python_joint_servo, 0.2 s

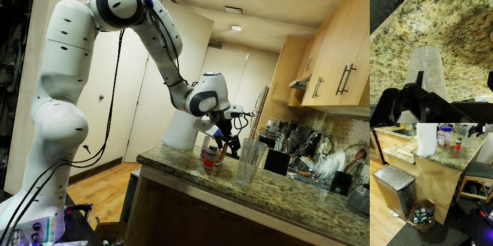R joints -4 -1 -8 -132 0 165 -1, 630 -131 118, 55 -11 -82, 20 98 1, 87. Camera -211 -669 341, 71 69 -15, 70 -66 26
arm.servo_j([-0.071, -0.010, -0.136, -2.301, 0.009, 2.879, -0.024])
arm.gripper.move(0.087)

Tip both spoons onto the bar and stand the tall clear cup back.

arm.servo_j([-0.087, -0.023, -0.150, -2.422, -0.015, 3.095, -0.013])
